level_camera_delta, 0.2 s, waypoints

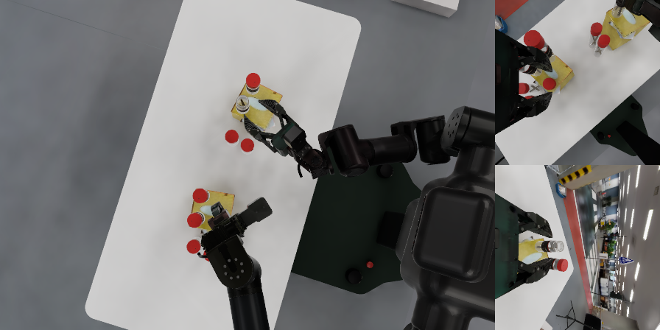R 16 1186 240, -67 32 67, 71 1 70, 54. L -58 1217 -75, -1 100 9, 52 9 -85, 56. Camera 1372, 0 100 7, 100 0 0

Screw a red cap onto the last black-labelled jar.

R499506497500505500499 L491500495496498500499
